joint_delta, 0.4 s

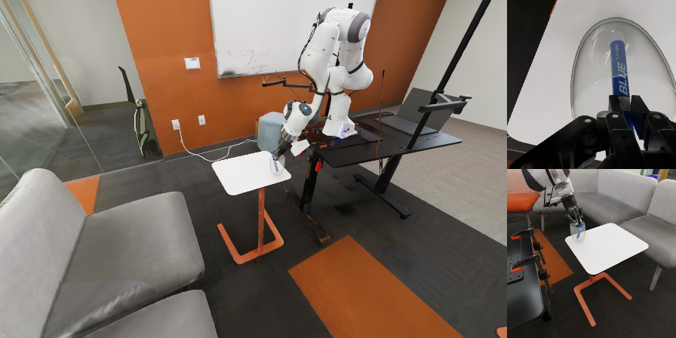R joints 37 30 -20 -138 -56 164 132, 458 106 105, 19 -33 -92, 86 51 0, 16. Camera 884 961 691, -26 -78 -57, -95 32 0

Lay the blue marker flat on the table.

R496451509475517478477485
